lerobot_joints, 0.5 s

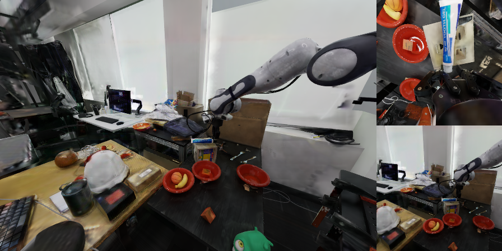R joints -3 67 -10 -62 15 130 116, 761 -106 167, 4 6 -100, 73 -69 -1, 46. Camera 324 527 565, 70 -62 -36, -66 -75 1
{"j1.pos": -2.6, "j2.pos": 67.5, "j3.pos": -9.9, "j4.pos": -61.7, "j5.pos": 14.6, "j6.pos": 130.4, "j7.pos": 116.4, "grip.pos": 52}

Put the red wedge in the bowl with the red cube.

{"j1.pos": -0.8, "j2.pos": 58.4, "j3.pos": -9.8, "j4.pos": -72.9, "j5.pos": 13.5, "j6.pos": 132.6, "j7.pos": 114.5, "grip.pos": 52}
